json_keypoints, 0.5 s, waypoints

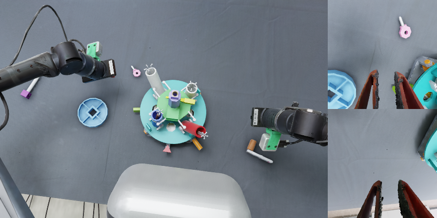R 400 -228 192, 33 19 -93, -11 98 16, 16. L 496 237 119, 21 -25 -95, 22 -93 29, 16. Camera 159 23 1027, 26 3 -96, 10 -99 0
{"right": {"points": [360.9, -250.7, 303.5, 402.3, -246.0, 189.6, 398.5, -210.7, 195.3]}, "left": {"points": [471.1, 267.2, 233.0, 499.9, 220.2, 124.8, 492.0, 253.8, 114.2]}}

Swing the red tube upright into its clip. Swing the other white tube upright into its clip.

{"right": {"points": [289.9, -182.2, 261.2, 355.7, -157.1, 162.5, 336.2, -127.2, 163.5]}, "left": {"points": [539.2, 181.7, 264.9, 539.7, 145.8, 149.0, 518.1, 174.1, 145.6]}}
